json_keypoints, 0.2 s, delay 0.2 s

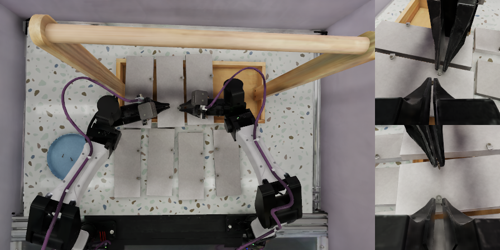R 443 -49 87, 6 97 -24, 100 -7 -5, 9. L 446 7 120, 24 -95 -19, -97 -24 2, 5. Camera 378 -20 900, 1 -6 -100, -2 -100 5
{"right": {"points": [436.2, -165.2, 116.0, 429.0, -47.9, 87.5, 457.8, -50.1, 86.0]}, "left": {"points": [418.0, 121.5, 143.1, 434.5, 4.2, 120.5, 458.3, 10.2, 120.0]}}

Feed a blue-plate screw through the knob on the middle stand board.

{"right": {"points": [437.1, -165.0, 124.0, 432.9, -47.8, 95.9, 457.0, -49.6, 95.2]}, "left": {"points": [418.1, 121.5, 143.1, 436.8, 4.7, 120.4, 456.2, 9.6, 120.0]}}
